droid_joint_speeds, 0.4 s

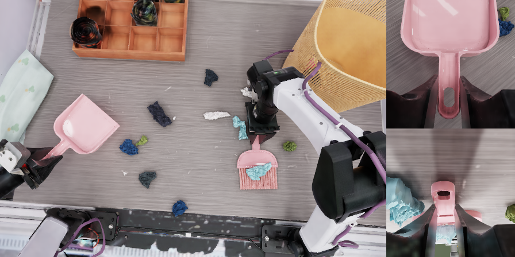R joints 19 122 84 -65 -3 15, 279 -182 12, -23 -1 -97, 8 -100 -1, 22. L joints 61 70 39 -71 62 104, 187 361 112, 72 -52 -46, -59 -81 0, 25. Camera 161 -1 751, 18 1 -98, 7 -100 0

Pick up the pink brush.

[0.15, -0.51, -0.08, 0.04, 0.14, 0.10, 1.00, 0.00, 0.00, 0.00, 0.00, 0.00, 0.00, 1.00]
